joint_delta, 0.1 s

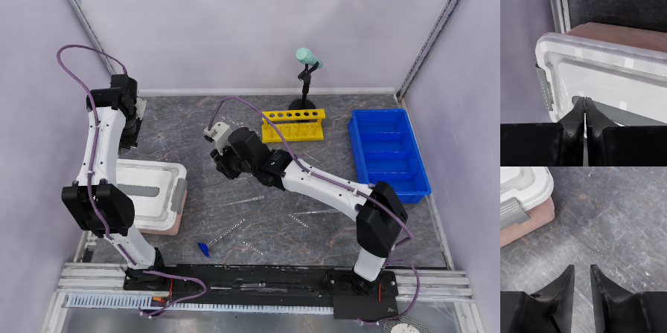R joints 54 101 84 -15 -3 0, 290 114 201, 44 73 -53, 84 -54 -4, 17. L joints 5 100 106 -82 -22 13, 321 403 230, 19 38 -90, -5 -91 -40, 0. Camera -154 -13 967, 50 4 -87, 3 -100 -4

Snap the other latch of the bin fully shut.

R473469491522533520501 L485538534468578471500
